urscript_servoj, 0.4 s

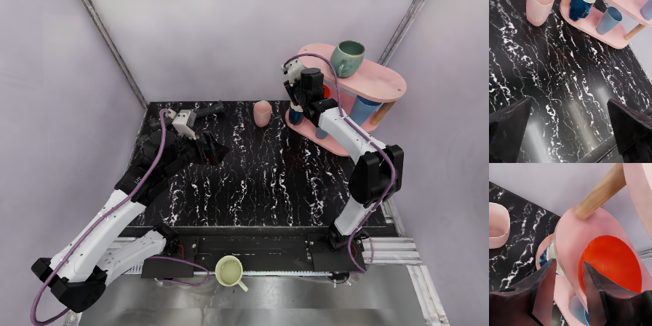R joints 17 101 89 -8 13 -24, 525 -196 280, 94 5 -35, 22 -86 45, 32. L joints -34 50 55 -22 3 -24, 246 115 311, 76 -57 -29, -44 -80 41, 87. Camera -136 21 855, 51 0 -86, -2 -100 -2
servoj([0.3024, 1.7672, 1.5467, -0.1478, 0.2298, -0.4123]) # right
rq_move(161) # right
servoj([-0.5905, 0.8733, 0.9604, -0.3919, 0.0450, -0.4258]) # left
rq_move(0) # left

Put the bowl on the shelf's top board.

servoj([0.2856, 1.8282, 1.5915, -0.1038, 0.2730, -0.4428]) # right
